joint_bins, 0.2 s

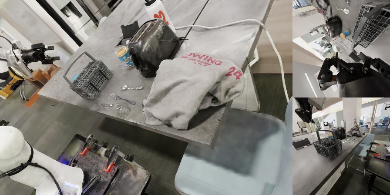R joints 28 13 31 -110 -66 97 62, 493 353 302, 66 -55 -51, -1 67 -74, 88. Camera 133 -737 509, 39 70 -60, 48 -71 -52

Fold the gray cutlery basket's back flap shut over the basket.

126 128 129 128 129 129 127 255
